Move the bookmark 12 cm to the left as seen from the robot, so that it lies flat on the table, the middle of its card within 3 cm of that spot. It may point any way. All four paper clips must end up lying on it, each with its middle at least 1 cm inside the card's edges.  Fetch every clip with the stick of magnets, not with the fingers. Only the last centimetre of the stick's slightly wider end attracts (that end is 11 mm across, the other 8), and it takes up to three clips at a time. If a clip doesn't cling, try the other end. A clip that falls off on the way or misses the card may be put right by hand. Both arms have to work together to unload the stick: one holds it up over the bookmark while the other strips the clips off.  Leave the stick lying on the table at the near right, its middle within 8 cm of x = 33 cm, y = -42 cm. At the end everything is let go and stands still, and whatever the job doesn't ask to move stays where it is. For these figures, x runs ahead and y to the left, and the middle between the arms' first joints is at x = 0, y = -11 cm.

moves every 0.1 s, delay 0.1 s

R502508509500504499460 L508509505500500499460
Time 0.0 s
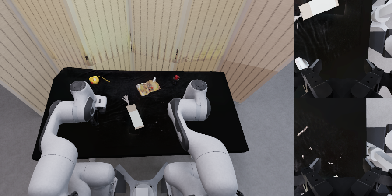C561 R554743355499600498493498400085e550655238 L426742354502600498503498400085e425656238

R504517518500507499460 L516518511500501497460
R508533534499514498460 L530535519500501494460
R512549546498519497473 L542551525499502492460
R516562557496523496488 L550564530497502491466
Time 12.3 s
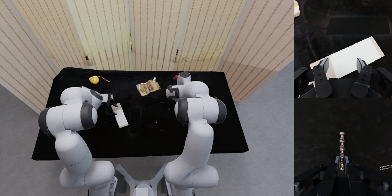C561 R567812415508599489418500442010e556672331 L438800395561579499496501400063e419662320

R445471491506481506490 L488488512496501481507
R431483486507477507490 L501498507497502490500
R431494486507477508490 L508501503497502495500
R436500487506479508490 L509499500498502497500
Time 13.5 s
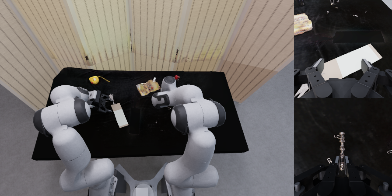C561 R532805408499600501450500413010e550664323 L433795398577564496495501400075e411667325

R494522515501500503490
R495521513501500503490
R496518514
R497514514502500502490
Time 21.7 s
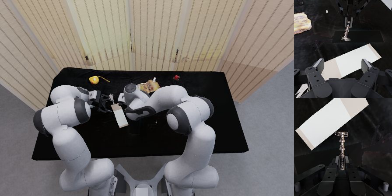C561 R466800394494600503518498598010e543670329 L435796398577564495494499400075e412668326

R466527512498486500490 L537534497
R480520506499492499490 L537534498
R490511503499495498490 L533532497
R496502503500496498490 L526526498502498500500
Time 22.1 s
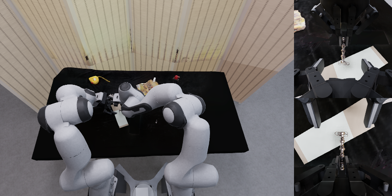C561 R458807395492600500509501600010e541679336 L443803397577564493492498400075e413670329

R498497503501496498490 L520521499503497500500
R499496502501496497490 L512513500503497500500
R499496501501496497490 L506507501503497500500
R499497501500497497490 L502503501503498501500
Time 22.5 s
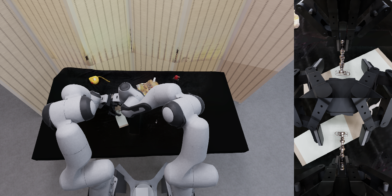C561 R458807396492600500508501600010e540680337 L449809397577563492493497400075e414673332

R500497500 L501502502504498501500
R501498500 L501502502504498501500
R502498500 L502501502503498500500
R502498499 L502501499
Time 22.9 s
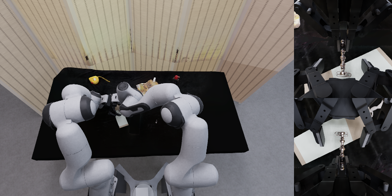C561 R457807397495600500506500600010e539680337 L450810398577564494494499400075e414673333

R502498499 L501501497
R501498498 L499501497
R501498498 L498500497
R501498498 L498498499
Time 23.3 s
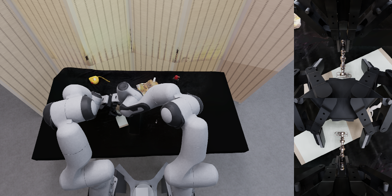C561 R457807397495600500506500600010e539680337 L450811397577564495494499400075e415673333

R501498498 L499498500
R501498498 L500497500
R501499498 L501497500
R501499498 L501497500
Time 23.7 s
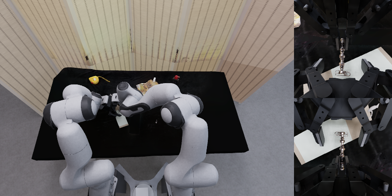C561 R457807397495600500506500600010e539680337 L450811397577564495494499400075e415673333

R500500498 L500497500
R500500498 L500497500
R500500498 L500497500
R501500498 L500498499
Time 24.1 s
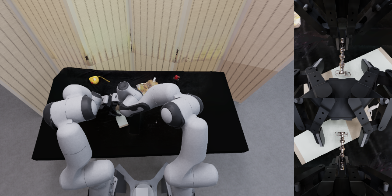C561 R457807397495600500506500600010e539680337 L450810397577564495494500400075e415673333

R501500498
hold
hold
hold
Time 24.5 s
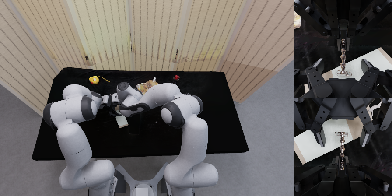C561 R458807396495600500506500600010e539679337 L450810397577564495494500400075e415673332

hold
hold
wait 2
L500499500500500500460
L500499500500500500460
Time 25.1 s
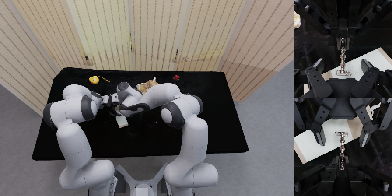C561 R458807396495600500506500600010e539679336 L450810397577564495494500400074e415673332

L500500500500500500460
L500500500500500500460
L499500500500500500470
L499500500500500500482
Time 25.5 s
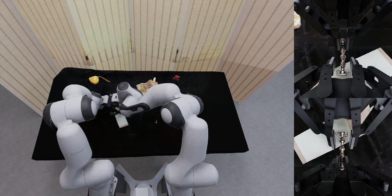C561 R458807396495600500506500600010e539679336 L450810397577564495494500400025e415673332

L499500500500500500495
hold
R501499500 L497500501
R503498500 L495500501
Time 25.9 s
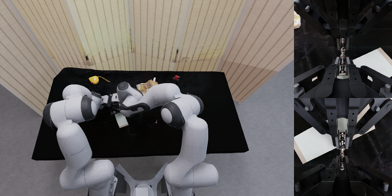C561 R458807396495600500506500600010e539679336 L450810397577564495494500400013e415673332

R506496499 L492500501
R509494499 L490500501
R510492498 L489500501
R510490498 L488500501
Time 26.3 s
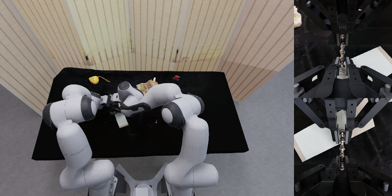C561 R460806396495600500506501600010e540678336 L448810397576564496495500400013e415673332

R509491498 L488500501
R508493498 L489500501
R519492497501501501490 L485489500
R530491496501503501490 L482478499
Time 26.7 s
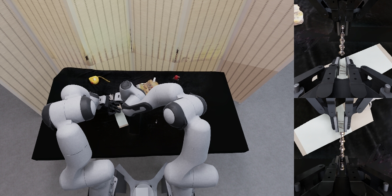C561 R463804397495600500507500600010e542676334 L445810397577564497497499400013e414672331

R553492497500517500490 L481466482500503500540
R573493499500530498490 L481457465500503501540
R586494501500543496490 L486461456499502501540
R592496502500551495490 L490467455499502501540
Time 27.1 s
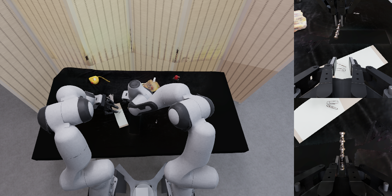C561 R479803397495600500525502597010e547671330 L441802394578563498497501400033e414668326

R591497501499554495490 L494480466499502502537
R587497501499554496490 L496491478499503502525
R578497502499550497490 L497498488499504502513
R571498503499547497490 L496503494499504502500
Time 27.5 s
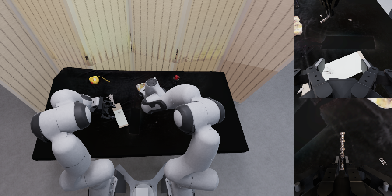C561 R512803400500600498576501565010e553665323 L440794385578563499498501400075e415660317

R557499503499540498490 L496504496499504502500
R547501502498534499490 L496504497499503502500
R532504502499526499490 L496503498
R523508501499520499490 L497503500
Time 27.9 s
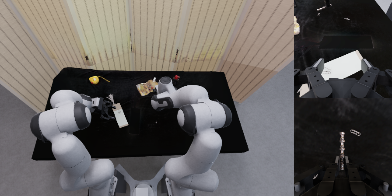C561 R530804402501600496595500532010e556663321 L440794384577564497495501400075e415660316

R510512506499513499490 L498502501
R500516512500507500490 L499502502
R494518514500504500490 L501501503
R491521514 L501501503
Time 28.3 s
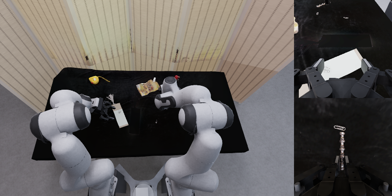C561 R535805402502600496597499523010e558664321 L439795383576564496495500400075e415660316

R491522512 L501501503
R491522511 L500502503
R493518511 L500502503
R493515512 L499502503
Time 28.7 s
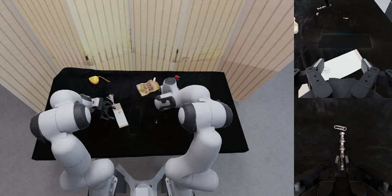C561 R534808402501600495598500522010e558665323 L439794384577564496495500400075e415660316

R494512513 L499502502
R494511513 L499502501
R494510513 L500503501
R494511513 L500503501
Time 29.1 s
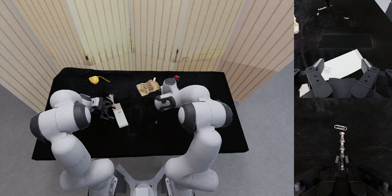C561 R534808402501600495598500521010e558666324 L439794384576564496495500400075e415660316

R495510511 L500502500
R496509508
R499506505
R501502502
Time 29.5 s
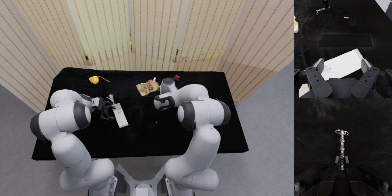C561 R532811405501600495598500521010e558668326 L439795384576564496495500400075e414661317

R501499500
R501497498
R501497498
R501497498
R501497498
R501497498
R501497497
R501497497
R501497497
R501497497
R501497497
R501497497
R501497497
R501498497
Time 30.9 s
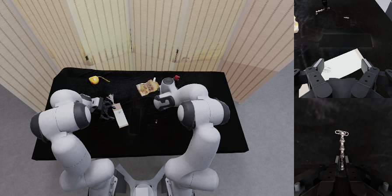C561 R533811405501600496598500521010e558669327 L439795384576564496495500400075e414661317

R500498497
R500499497
hold
hold
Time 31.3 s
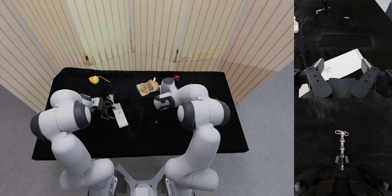C561 R533811405502600496598499521010e558668327 L439795384576564496495500400075e414661317

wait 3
R500488500
R500476499500499501490
R497473478500484501490
R494474457500470501490
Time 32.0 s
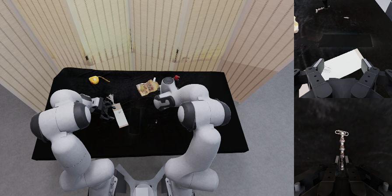C561 R533807404502600496597499525010e557665323 L439795384576564496495500400075e414661317

R491483437499460501490
R491490426499455501490
R492494430500457501490
R493496438501460501490
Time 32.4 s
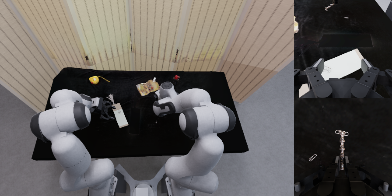C561 R531804385504600495577500564010e556658313 L439795384576564496495500400075e414661317

R495496450502467501490
R495497460502471502490
R496499472503478502490
R497502481503482502490
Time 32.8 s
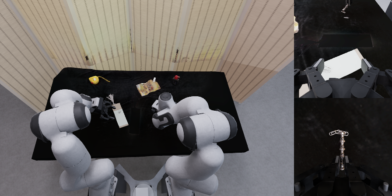C561 R530804371506600495555501583010e553654305 L439795384576564496495500400075e414661317

R497507498503489502490
R496511512502494502490
R496512517502496502490
R493516518501499503490
